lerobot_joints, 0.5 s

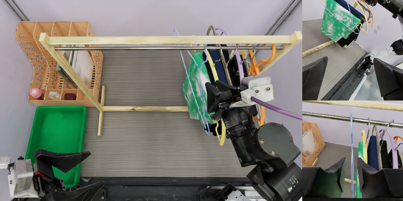R joints 37 69 102 -34 24 1, 305 -157 523, 97 24 -2, 24 -97 -1, 24. L joints -64 37 80 -42 -12 -24, 103 149 481, 61 -79 4, -72 -54 43, 89. Camera 85 3 970, 37 0 -93, 0 -100 0
{"right_j1.pos": 37.4, "right_j2.pos": 69.5, "right_j3.pos": 102.1, "right_j4.pos": -33.6, "right_j5.pos": 23.7, "right_j6.pos": 0.7, "right_grip.pos": 27, "left_j1.pos": -63.7, "left_j2.pos": 36.5, "left_j3.pos": 80.4, "left_j4.pos": -41.5, "left_j5.pos": -11.7, "left_j6.pos": -24.5, "left_grip.pos": 100}

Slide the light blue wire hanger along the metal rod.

{"right_j1.pos": 36.9, "right_j2.pos": 69.5, "right_j3.pos": 101.4, "right_j4.pos": -29.3, "right_j5.pos": 22.8, "right_j6.pos": -1.6, "right_grip.pos": 25, "left_j1.pos": -63.7, "left_j2.pos": 36.5, "left_j3.pos": 80.4, "left_j4.pos": -41.5, "left_j5.pos": -11.7, "left_j6.pos": -24.5, "left_grip.pos": 100}
